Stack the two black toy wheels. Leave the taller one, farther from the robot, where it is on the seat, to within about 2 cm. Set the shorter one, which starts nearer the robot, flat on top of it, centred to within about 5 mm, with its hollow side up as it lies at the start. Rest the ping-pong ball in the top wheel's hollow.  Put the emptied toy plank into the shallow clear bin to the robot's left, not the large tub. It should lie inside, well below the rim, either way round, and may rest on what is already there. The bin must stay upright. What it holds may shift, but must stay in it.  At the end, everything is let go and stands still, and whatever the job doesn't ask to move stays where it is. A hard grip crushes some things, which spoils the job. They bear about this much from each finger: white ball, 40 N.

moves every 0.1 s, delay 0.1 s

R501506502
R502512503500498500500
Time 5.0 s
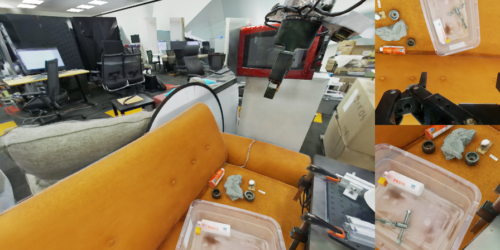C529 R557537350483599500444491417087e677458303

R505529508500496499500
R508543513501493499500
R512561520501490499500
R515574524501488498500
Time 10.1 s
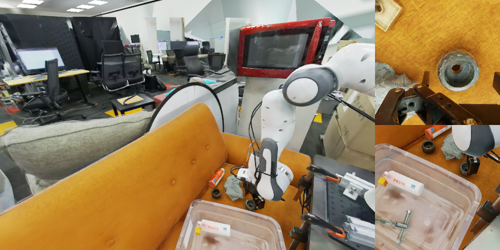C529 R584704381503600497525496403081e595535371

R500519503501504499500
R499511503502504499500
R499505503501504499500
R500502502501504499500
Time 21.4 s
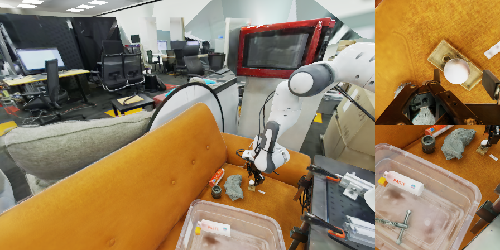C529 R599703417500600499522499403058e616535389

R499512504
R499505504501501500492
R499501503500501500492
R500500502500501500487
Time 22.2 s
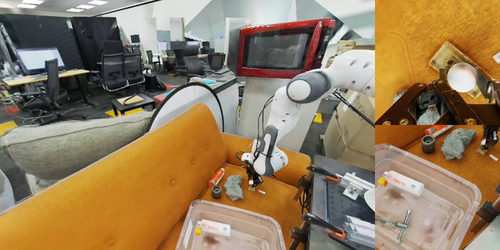C529 R599708418500600500522500403042e616540389

R501501500500501500495
R501501500500501500486
R500501500500501500488
R500501500500500500488
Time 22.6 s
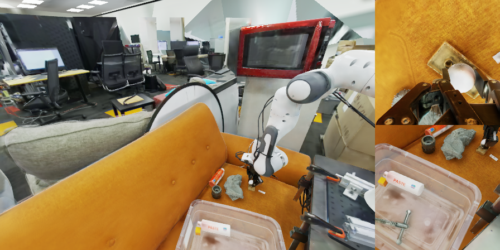C529 R599708418500600500522500402037e616540389

R500501500500500500488
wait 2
R500494500
R500487500
R496467499
R491448498
R471439491499500499490
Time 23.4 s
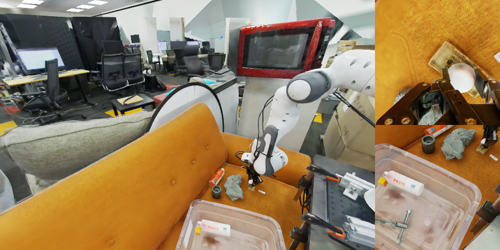C529 R598707419499600501521501402037e615539388

R453436483498500498490
R431448472496499496490
R418460465495500495490
R412471464496500495490
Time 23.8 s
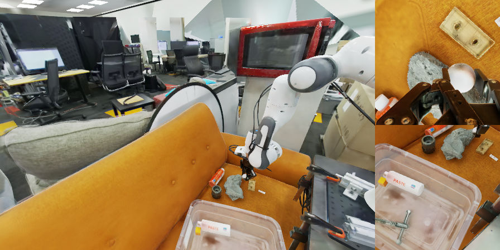C529 R584694418499600501522501402037e609529384

R411479468496501495490
R415483474497501495490
R419486479497502495490
R432495485498502496490
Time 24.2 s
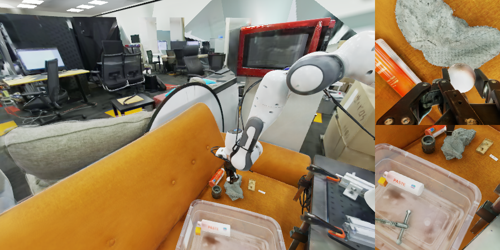C529 R556688408502600498523497403037e596526371

R444506487498502497490
R465519491498501498490
R481528494
R492529496
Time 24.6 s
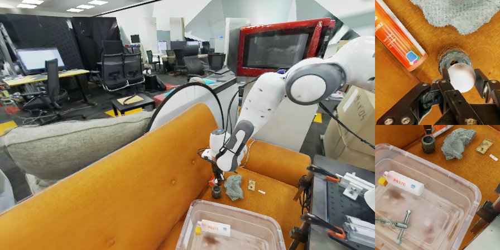C529 R540688404505600497523496403037e590530365

R497525497
R496518497
R495513496
R494507496
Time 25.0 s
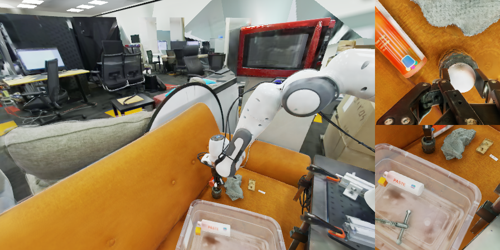C529 R540696405505600497523496403037e590538365

R495502496
R495499495
R496498495
R496497494
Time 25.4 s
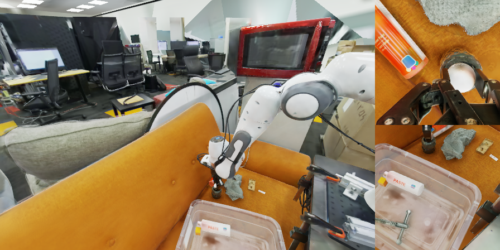C529 R540698405505600498523497403037e590540365

R497498494
R497498494
R497498495
R498498496
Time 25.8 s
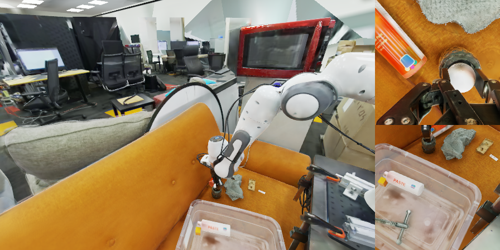C529 R539697404505600496521495402037e590540364

R500499499
hold
R502499502
R502499502
